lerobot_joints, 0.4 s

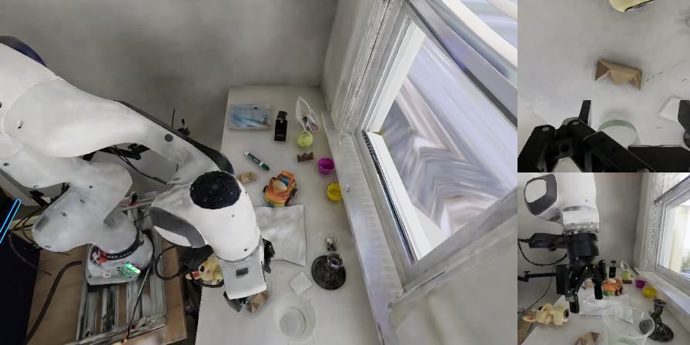R joints -42 -21 2 -144 -2 136 12, 359 -308 96, 12 -16 -98, 77 64 -1, 83. Camera 311 -471 720, 19 60 -77, 95 -31 0
{"j1.pos": -42.4, "j2.pos": -21.0, "j3.pos": 2.4, "j4.pos": -144.1, "j5.pos": -1.7, "j6.pos": 135.9, "j7.pos": 12.4, "grip.pos": 94}

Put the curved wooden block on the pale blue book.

{"j1.pos": -45.3, "j2.pos": -23.4, "j3.pos": 6.1, "j4.pos": -148.1, "j5.pos": -4.2, "j6.pos": 139.5, "j7.pos": 25.8, "grip.pos": 94}
